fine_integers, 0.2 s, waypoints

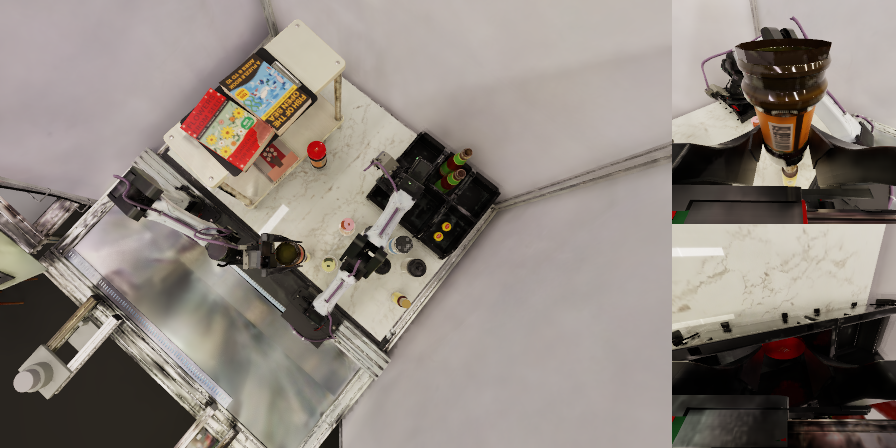R 566 -226 39, 31 43 -84, 95 -9 31, 66. L 132 -144 239, 64 -75 18, -76 -65 -2, 64. Camera 200 -243 1024, 9 9 -99, 64 -77 -1
56609,-22609,3863,-20935,-20521,-8388,6551,13210,-14404,23915,15249,-7210,18448,6352

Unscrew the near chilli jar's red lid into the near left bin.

56610,-22587,3869,-20923,-20515,-8399,5013,13210,-14405,23902,15258,-7224,18446,4633
